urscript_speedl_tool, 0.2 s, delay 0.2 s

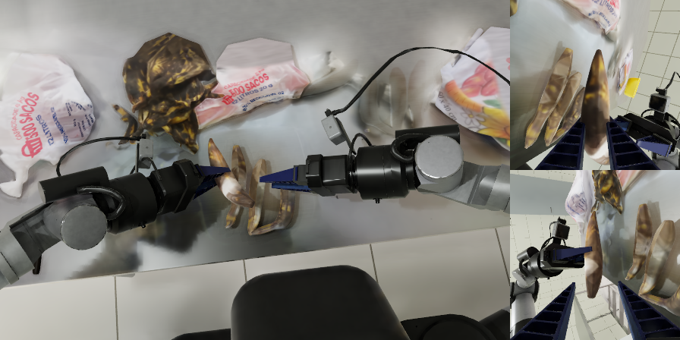R 29 784 181, -92 39 9, 39 92 2, 58. L -61 815 203, 76 50 42, 37 -86 35, 26. Camera 934, 0 97 25, 100 0 0

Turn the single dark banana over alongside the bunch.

speedl(in_tool([-0.006, 0.001, 0.014, 0.00, 0.00, 0.00]), a=5) # right
rq_move(118) # right
speedl(in_tool([-0.005, 0.004, 0.003, -0.09, -0.07, 0.08]), a=5) # left
rq_move(198) # left
